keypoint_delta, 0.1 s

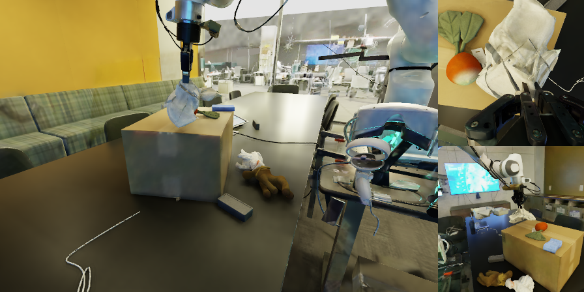R -112 50 745, -10 99 0, 1 0 -100, 10. Camera 483, 0 37 93, 100 0 0

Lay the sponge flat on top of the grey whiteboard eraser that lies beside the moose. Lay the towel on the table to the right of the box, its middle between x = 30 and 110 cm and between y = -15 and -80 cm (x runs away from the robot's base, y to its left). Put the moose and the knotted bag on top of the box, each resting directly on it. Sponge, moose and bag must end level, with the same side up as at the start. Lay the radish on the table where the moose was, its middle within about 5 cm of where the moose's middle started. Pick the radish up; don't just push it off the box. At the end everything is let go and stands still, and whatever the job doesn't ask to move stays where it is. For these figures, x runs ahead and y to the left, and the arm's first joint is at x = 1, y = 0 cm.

R528477506500500491500500509
